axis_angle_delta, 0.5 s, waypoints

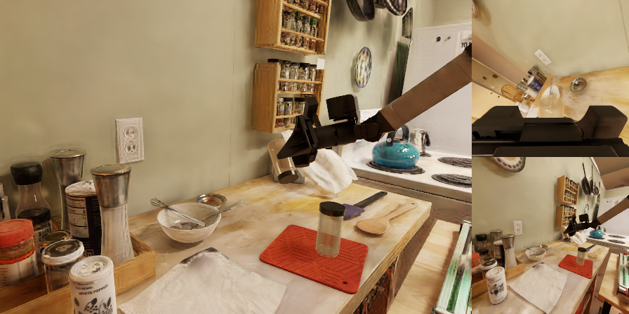R 435 186 167, 68 70 -21, 42 -61 -67, 44. Camera 59 759 336, 66 -71 -23, -73 -68 3

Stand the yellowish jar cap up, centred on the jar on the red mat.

position: -5.7 2.3 4.1; rotation: 0.46 0.80 0.38 26.2; gripper: 0.0
